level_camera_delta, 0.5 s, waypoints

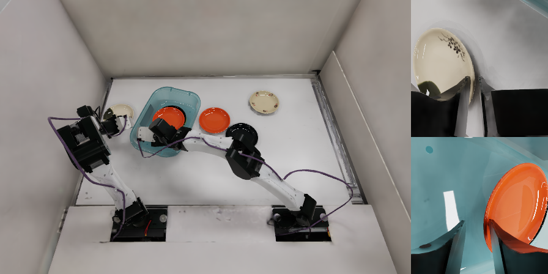R -194 875 529, -50 69 52, 5 -57 82, 34. L -410 879 578, 43 68 59, 34 49 -81, 11. Camera 906, -1 86 51, 100 1 0

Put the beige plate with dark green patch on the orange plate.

R510464502502502499494 L495511514500500500489
